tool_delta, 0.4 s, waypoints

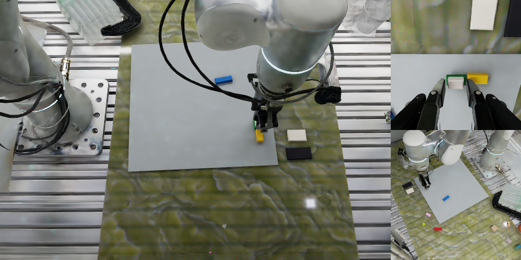R 159 794 333, 0 100 0, 5 0 -100, 29. Camera 827, -1 93 36, 100 1 0

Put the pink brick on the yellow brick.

R499500498500500500511
